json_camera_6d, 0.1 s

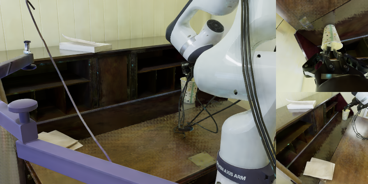R 250 -79 1406, -10 47 88, -99 5 -14, 40. Camera 468, 0 -95 -30
{"arm": {"position": [0.250, -0.079, 1.406], "rotation": [0.110, 0.882, -0.459, -0.989, 0.052, -0.136], "gripper": 0.040}}

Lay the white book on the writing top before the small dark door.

{"arm": {"position": [0.250, -0.083, 1.406], "rotation": [0.101, 0.884, -0.456, -0.990, 0.044, -0.134], "gripper": 0.040}}
